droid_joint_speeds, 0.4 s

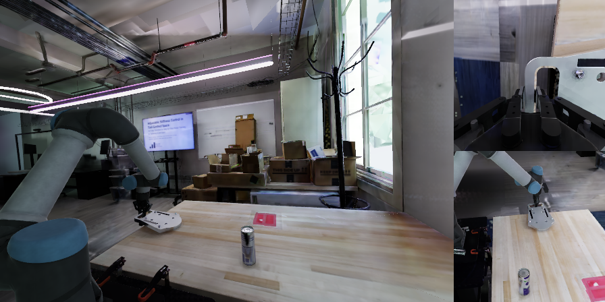R joints -164 -53 100 -139 -81 14, 560 343 59, 0 16 -99, 5 -99 -16, 18. Camera -211 -498 473, 95 31 -4, 30 -95 -6

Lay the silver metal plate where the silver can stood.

[-0.08, -0.08, 0.14, -0.02, 0.01, -0.21, 1.00]
